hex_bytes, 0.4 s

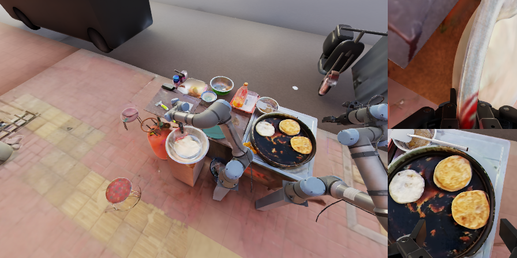R 897 789 593, 9 88 46, 98 1 -20, 87. L -111 1202 788, 17 84 -52, 26 -54 -80, 17. Camera 1224, 0 83 56, 100 0 0

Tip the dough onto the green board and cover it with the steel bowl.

8008008008008008000168059525E981D7FB7FAFFE
